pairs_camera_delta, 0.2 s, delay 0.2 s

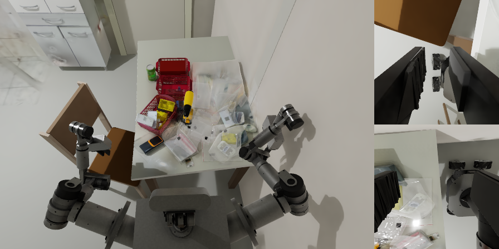R 405 105 1129, -1 57 82, 3 82 -57, 72. L -457 158 1212, 14 50 86, 99 -12 -9, 24. Camera 1242, 1 -53 -85

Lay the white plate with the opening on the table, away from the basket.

R: position x=+0 y=+0 z=+0 rotation rx=+0.0 ry=+0.1 rz=+0.0 | L: position x=+60 y=-58 z=+58 rotation rx=+5.1 ry=+17.3 rz=-14.1 grip=-2
